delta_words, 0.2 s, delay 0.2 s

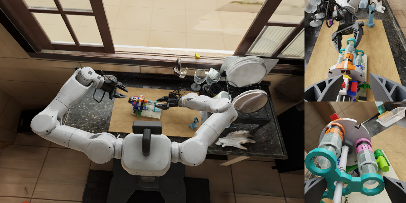R 47 1107 569, -98 21 5, 15 51 85, 67. L -156 939 554, 79 61 -5, -6 0 -100, 43. Camera 1209, 1 88 47, 100 -1 0

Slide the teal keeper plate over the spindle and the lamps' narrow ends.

R left 3 down 1 tipnear 1 ccw 1 tipright 1 close 42 L right 0 tipaway 0 open 1
